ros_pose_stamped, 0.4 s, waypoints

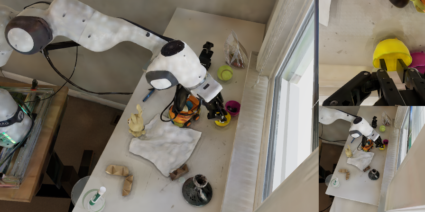R 858 -42 43, 57 -9 -82, 16 99 0, 23. Camera 656 -590 822, -3 60 -80, 100 5 0
pose: {position: {x: 0.8579, y: -0.0425, z: 0.0428}, orientation: {x: 0.077, y: 0.950, z: -0.023, w: 0.301}}
gripper: {position: 0.0231}

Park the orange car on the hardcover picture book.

pose: {position: {x: 0.8438, y: -0.0397, z: 0.0604}, orientation: {x: 0.073, y: 0.952, z: -0.023, w: 0.296}}
gripper: {position: 0.0236}
